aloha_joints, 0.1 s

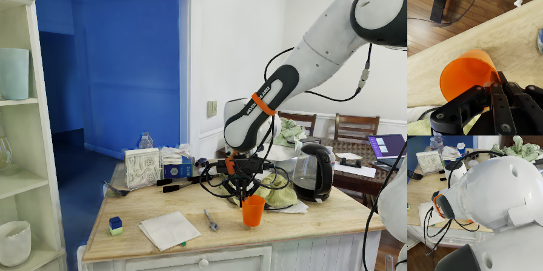R joints -38 7 17 -134 -10 137 57, 460 -191 85, -9 -5 -99, 93 35 -10, 4. Camera 118 556 507, 54 -81 -23, -83 -56 2
[-0.665, 0.126, 0.297, -2.340, -0.174, 2.400, 0.988, 0.04]

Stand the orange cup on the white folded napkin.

[-0.665, 0.062, 0.302, -2.309, -0.116, 2.287, 0.941, 0.00]
